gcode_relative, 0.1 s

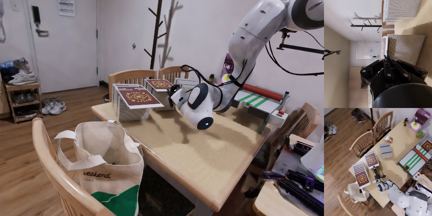R 703 122 132, 92 -40 0, 0 -1 -100, 4. Camera 152 821 439, 58 -70 -42, -71 -68 15

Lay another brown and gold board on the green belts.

G91 G1 X0.0 Y0.0 Z0.0 A0.0 B0.0 C0.0 S0.0
